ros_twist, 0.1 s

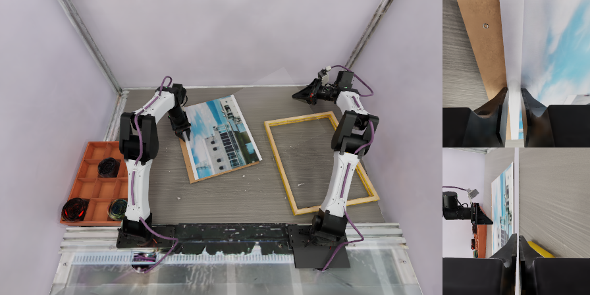R 583 -308 104, 51 81 -27, 12 -38 -91, 2. L 422 194 20, 1 -7 -100, 30 -95 7, 16. Camera -115 14 859, 50 2 -87, 0 -100 -2

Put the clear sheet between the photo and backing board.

right_twist: {linear: {x: 0.004, y: 0.003, z: 0.000}, angular: {x: 0.00, y: -0.05, z: 0.00}}
right_gripper: {position: 0.000}
left_twist: {linear: {x: 0.002, y: -0.006, z: 0.000}, angular: {x: 0.00, y: 0.00, z: 0.00}}
left_gripper: {position: 0.015}
